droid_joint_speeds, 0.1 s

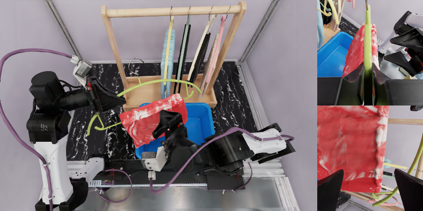R joints 105 83 112 -69 51 -48, 64 6 434, 62 67 -40, 38 18 90, 88. L joints -1 57 98 -53 69 -18, 130 144 488, 34 -94 -8, -81 -33 49, 10. Camera -165 22 957, 50 0 -87, -1 -100 -1

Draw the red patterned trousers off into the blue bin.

[0.00, 0.00, 0.00, 0.00, 0.00, 0.00, 0.00, 0.02, 0.01, 0.00, 0.01, 0.02, 0.00, 1.00]
